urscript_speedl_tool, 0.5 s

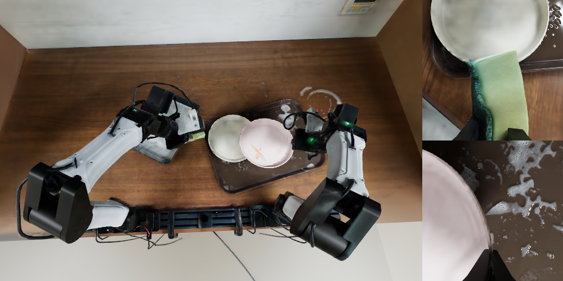R 276 746 284, -26 91 32, 96 28 -3, 2. L -73 719 293, 55 83 12, 22 -1 -98, 18. Camera 843, -1 93 36, 100 1 0

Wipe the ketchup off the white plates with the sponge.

speedl(in_tool([0.044, -0.103, 0.050, 0.08, -0.01, -0.20]), a=5) # right
rq_move(255) # right
speedl(in_tool([0.000, 0.000, 0.000, 0.00, 0.00, 0.00]), a=5) # left
rq_move(224) # left
